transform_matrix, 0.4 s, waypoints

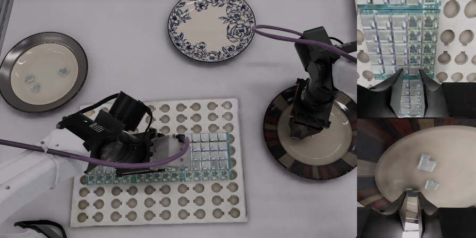R 291 -187 24, -1 4 -100, -32 -95 -3, 16. L 206 153 48, 6 -38 -92, -100 -6 -5, 23. Camera -2 5 854, 36 9 -93, 4 -100 -8
right matrix: 0.948 -0.318 -0.011 0.291 -0.317 -0.948 0.039 -0.187 -0.022 -0.033 -0.999 0.024; gripper: 0.016
left matrix: 0.036 -0.997 0.065 0.206 -0.925 -0.058 -0.375 0.153 0.378 -0.046 -0.925 0.048; gripper: 0.023

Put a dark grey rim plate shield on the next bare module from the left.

right matrix: 0.987 -0.151 0.063 0.297 -0.155 -0.986 0.058 -0.170 0.053 -0.067 -0.996 0.065; gripper: 0.011
left matrix: 0.072 -0.990 0.120 0.223 -0.916 -0.114 -0.386 0.170 0.396 -0.082 -0.915 0.072
